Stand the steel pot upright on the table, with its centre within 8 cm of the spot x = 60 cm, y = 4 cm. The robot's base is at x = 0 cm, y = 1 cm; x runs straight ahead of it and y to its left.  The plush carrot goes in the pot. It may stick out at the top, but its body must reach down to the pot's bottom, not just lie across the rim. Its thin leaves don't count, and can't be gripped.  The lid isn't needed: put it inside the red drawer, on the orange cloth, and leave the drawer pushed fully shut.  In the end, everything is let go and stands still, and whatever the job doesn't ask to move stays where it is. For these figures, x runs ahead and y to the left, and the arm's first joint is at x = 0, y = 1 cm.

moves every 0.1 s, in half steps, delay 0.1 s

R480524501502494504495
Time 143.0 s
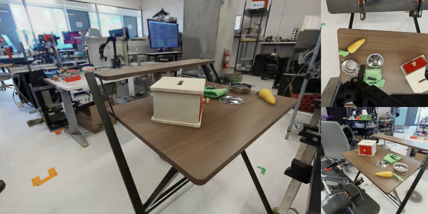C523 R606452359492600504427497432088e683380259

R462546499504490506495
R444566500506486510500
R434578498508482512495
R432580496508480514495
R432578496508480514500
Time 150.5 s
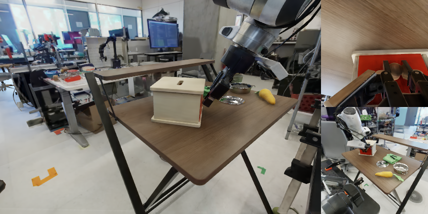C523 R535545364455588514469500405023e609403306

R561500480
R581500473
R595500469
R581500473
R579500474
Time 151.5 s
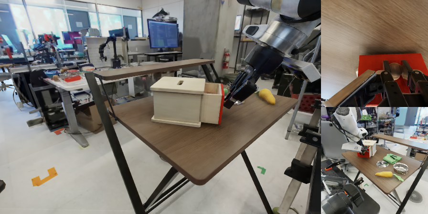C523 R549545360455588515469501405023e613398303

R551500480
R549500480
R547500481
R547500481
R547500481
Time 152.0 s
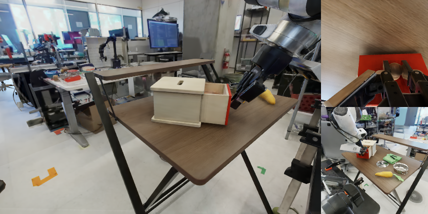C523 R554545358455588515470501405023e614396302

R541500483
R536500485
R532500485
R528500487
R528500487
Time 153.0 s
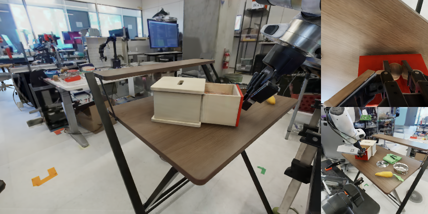C523 R560545356456589515469500405023e617394302

R492498498
R494498498
R494498498
R494498498
R494498498
R494498498
R494498498
R494498498
R494498498
R496498498
R496500498
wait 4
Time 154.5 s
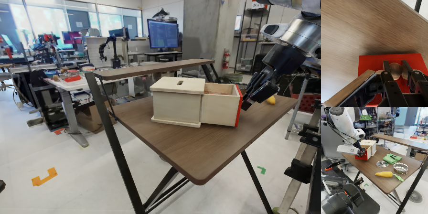C523 R560545356455588514469500405023e617394302

hold
hold
hold
R500500504500500500529
R500500504500500500529
R500500504500500500529
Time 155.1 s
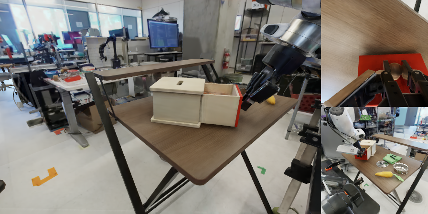C523 R559545356455588514469499405027e617394301

R502500506500500500521
R504500508502500500512
R504500508
R502500506
R502500506
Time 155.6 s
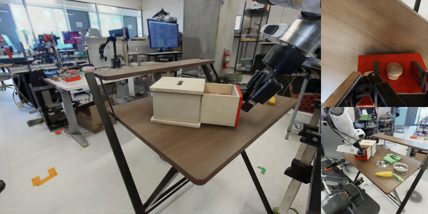C523 R559545356455588514469499405052e617394302

R502500504
R502500504
hold
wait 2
R522486493
R546474487
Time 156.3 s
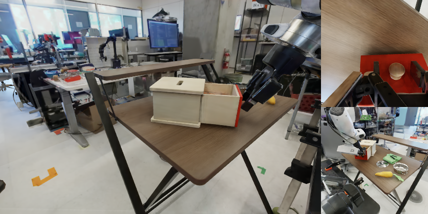C523 R560545356455588515469500405051e617394302

R554468508496500490500
R546468509496500488500
R541470527491500482500
R531476525493502482500
R522484515496504486500
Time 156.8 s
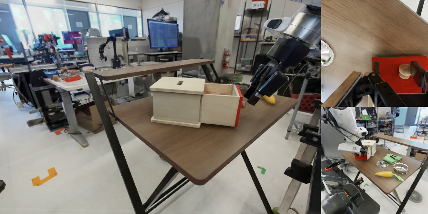C523 R566541360459590512471500404051e621391302

R519488523496504484492
R517490521495504482492
R517490539493504478494
R515490536495504480500
R515492542493504478500
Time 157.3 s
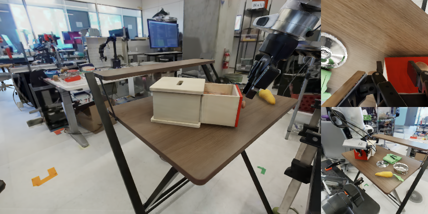C523 R568539368468594510471500404043e622391304

R514496552491504474500
R512496568489504468500
R506500576489504466500
R505508588491504464492
R503516590491504464492
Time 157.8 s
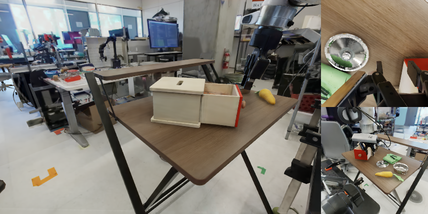C523 R571536379483598504471498404042e621392304

R503522588493504464494
R500522566495504472500
R498528556499504480500
R497532546500504486500
R501530542500504490500
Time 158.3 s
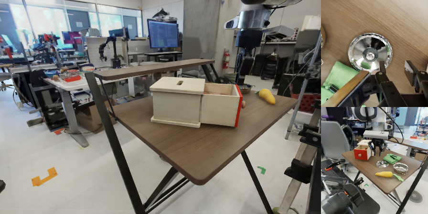C523 R572537391496600500471499404035e613399307

R503528540500504492500
R501524534500502492500
R497520526498502494500
R495520522
R495520520
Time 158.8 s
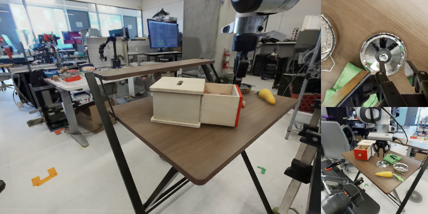C523 R573540397498600501470500405035e610403310

R497520518
R496520514
R494516508
R494514504
R492512502
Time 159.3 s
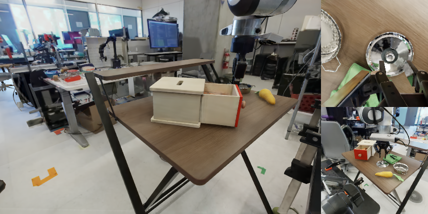C523 R574541401499600501469500405035e610405312

R494512500
R494512500
R496510500
R498506502
R500504500
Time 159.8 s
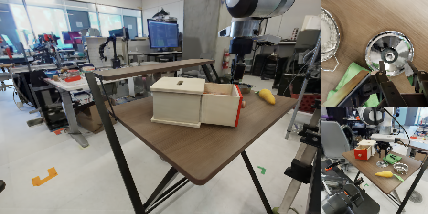C523 R573542401499600499470499405035e609406313

hold
hold
hold
hold
hold
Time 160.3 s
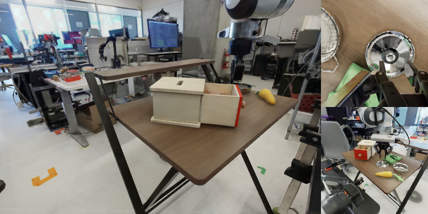C523 R573543401500600499469499405035e609407314

R496528500
R494558500
R494560502
R494562508
R494556514506500502500
R490542514506502504500
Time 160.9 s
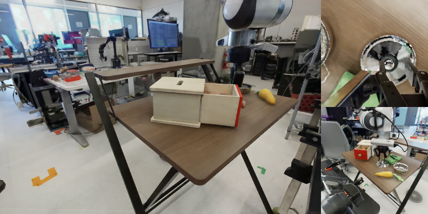C523 R573550399502600497470498405035e608410316

R490534514506502506500
R490522512506502506500
R492514512506500506500
R494510510504500506500
R494510510504500504500
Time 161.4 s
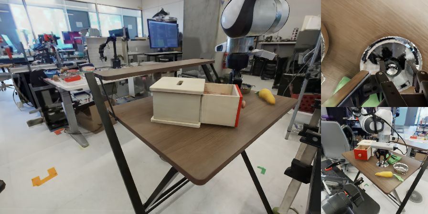C523 R572555400502600498470498405035e606414318

R494510510504500504500
R494510508504500504500
R496510508504500504464
R496510506504500504464
R500510504502498502466
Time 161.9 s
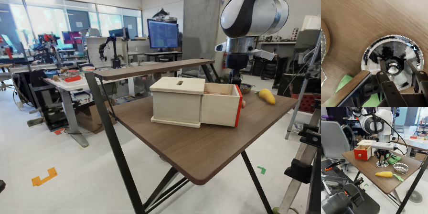C523 R572555401501600499469499405028e606414318

R502510498500498500476
R502510496500498500482
R502510496500498500482
R502510496500498500482
R502510496
R502510496
R502510496
R502510496
R502484496
R502456496
R502408492498498492490
R502360490496498484490
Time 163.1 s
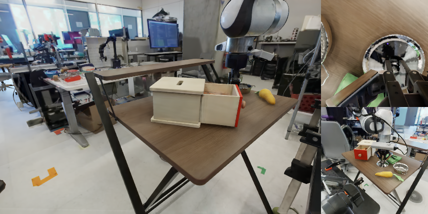C523 R571554402500600500469500405017e606413317

R501324480491498476490
R501356476491500480490
R507356472491502478490
R506368452491502474490
R502366432491502470490
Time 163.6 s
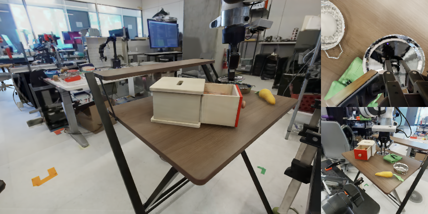C523 R569531401510599497471500404017e609405311

R487396412493504476490
R481428401496504484490
R487458400498504490490
R495480398500504492490
R499490396500504492490
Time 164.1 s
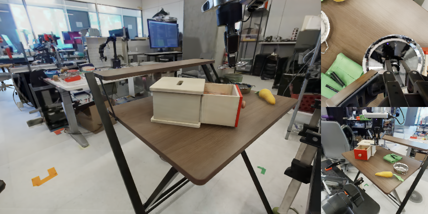C523 R562518387519598494471499404017e611399303

R499492396500502494490
R495492396
R491494396
R489494400
R483498414
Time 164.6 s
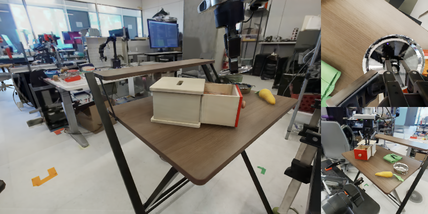C523 R556520370521597493471499404017e612396297

R482498431
R484500448
R491498462
R493498478
R494500490
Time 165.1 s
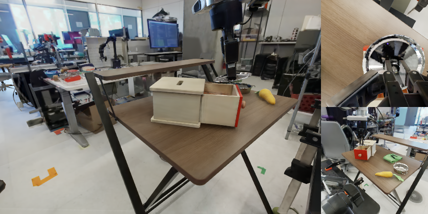C523 R550522359521597492471499404017e611396294

R492500498
R490502502
R486502506
R484504506
R484504506
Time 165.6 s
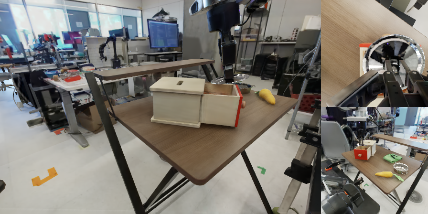C523 R548523359521597493472499404017e610397294

R488502504
R492498502
R496494502
R500492500
R502492498
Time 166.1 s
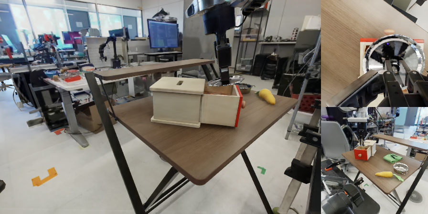C523 R546525360521598494472500404017e608399294

R502492498
R502492496
R502494496
R504494496
R504494496
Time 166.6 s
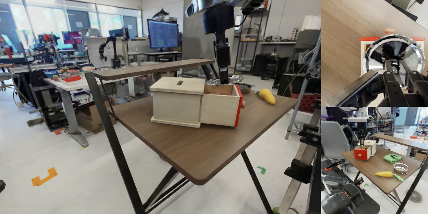C523 R546524360521598494470501404017e608399294

R504494496
R504496496
R504496498
R502496498
R502496498
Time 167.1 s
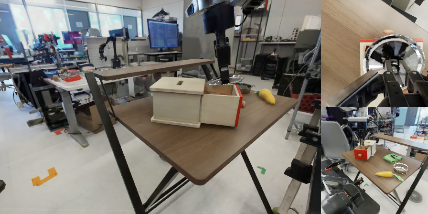C523 R546524360522597494470500405017e608399294

hold
hold
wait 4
R504514500
R504526500500502500490
R504538500
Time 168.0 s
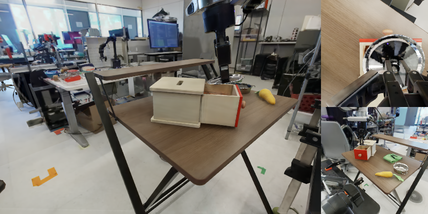C523 R546524359522597493470500405017e609398294

R502546504
R490546508
R478544513
R469536517
R461528521
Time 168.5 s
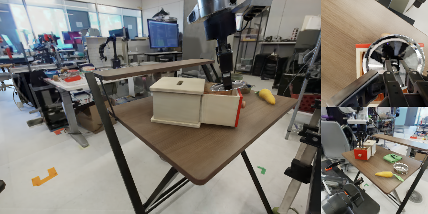C523 R548528358523597491469499405017e607400295

R455524525
R455522525
R463528523
R471534519
R479538517
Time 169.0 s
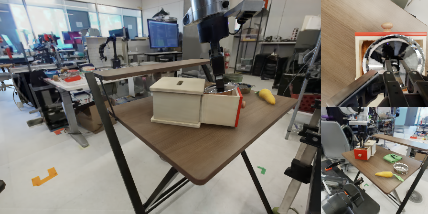C523 R543530360522597492470499405017e605402296

R482538515
R482536513
R482536513
R480536513
R480532513
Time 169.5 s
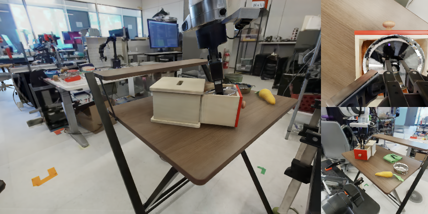C523 R543533360523597492469499405017e603405297

R480528515
R482528513
R482528513
R482528513
R482528513
R486524512
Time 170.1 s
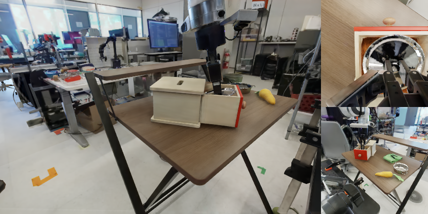C523 R542534360522597492469499405017e603405297

R490516510
R494504506
R498496504
R500496502
R502496500
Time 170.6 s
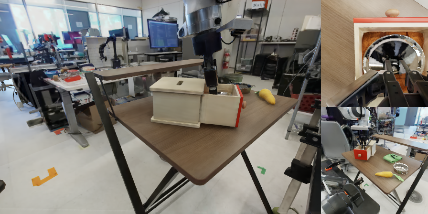C523 R540538362521597493469500405017e601408298

R504496500
R504496500
R504496500
R504496498
R504496498
R502496498
R502496498
R502496498
R502496498
R502496498
R502496498
R504498498
R504498498
R504498498
R504498498
R504498498500500500516
R504500498500500500516
R504500498500500500516
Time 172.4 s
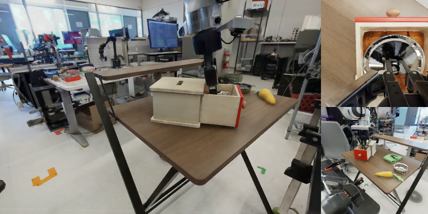C523 R540537362521598493469500405020e601408298

R502500498500500500509
hold
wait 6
R500472498
R500442498
R512418494502500502500
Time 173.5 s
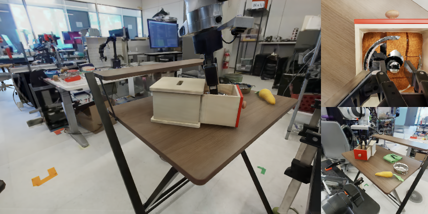C523 R540536362521598493469500405033e602407297

R530406487502500504500
R561428476504502512490
R585456467507502520490
R593480465509502524492
R603494461509500528491
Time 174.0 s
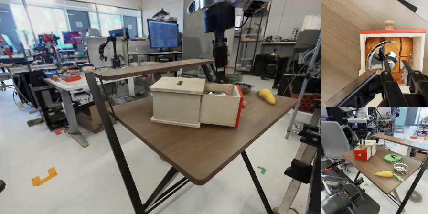C523 R543524361514599495469500405022e610397295

R603496459509500532491
R601494459511498532493
R595506459511498534494
R589518459509498536494
R565518470507500530495
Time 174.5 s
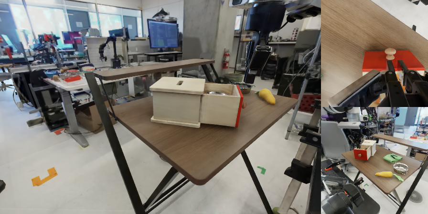C523 R562527355494600503469501405010e628385293

R543538483505500518500
R522556495504500510500
R506558504
R493576516
R483590523
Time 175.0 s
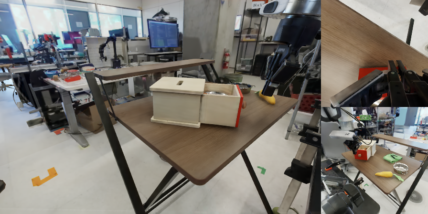C523 R571534349483598504469499405007e631384294

R477574527
R461556531
R447536534
R429520536
R419514537
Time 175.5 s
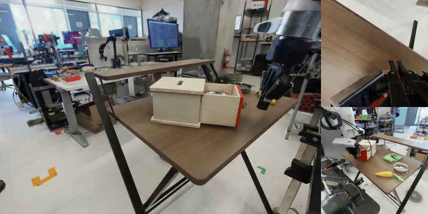C523 R570544351484599506469500405007e622389299

R409512537
R405514537
R403516539
R405516539
R423518532
